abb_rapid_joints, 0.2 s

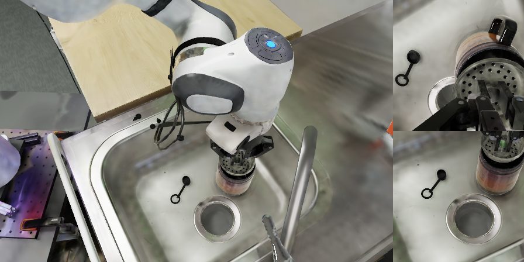R joints 7 27 -8 -108 4 134 85, 628 4 -24, -2 -1 -100, 100 5 -2, 17. Camera 550 -322 610, -2 53 -85, 100 5 0
MoveAbsJ [7.4,26.8,-7.6,-108.3,3.9,133.5,84.9], vmax, fine, tool0;
g_MoveTo 17.2;

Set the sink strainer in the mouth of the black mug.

MoveAbsJ [7.1,26.9,-7.2,-109.0,4.7,135.6,84.3], vmax, fine, tool0;
g_MoveTo 0.0;
